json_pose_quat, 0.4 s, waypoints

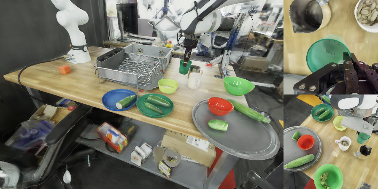R 780 -111 124, 11 -9 -99, -66 73 -14, 5. Camera 174 518 436, 74 -39 -55, -46 -89 2
{"arm": {"position": [0.780, -0.111, 0.124], "rotation": [0.038, -0.360, 0.930, -0.061], "gripper": 0.005}}

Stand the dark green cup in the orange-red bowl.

{"arm": {"position": [0.767, -0.109, 0.178], "rotation": [0.025, -0.363, 0.930, -0.057], "gripper": 0.000}}
